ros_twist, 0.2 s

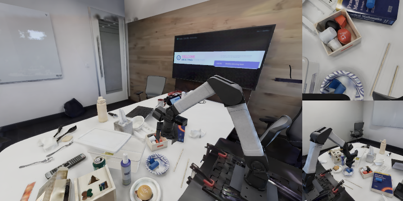R 416 9 161, 31 -37 -87, -81 -59 -4, 74. Camera 87 534 648, 62 -71 -34, -75 -66 3

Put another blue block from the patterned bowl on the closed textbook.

twist: {linear: {x: -0.050, y: 0.132, z: -0.028}, angular: {x: 0.08, y: 0.04, z: -0.60}}
gripper: {position: 0.074}
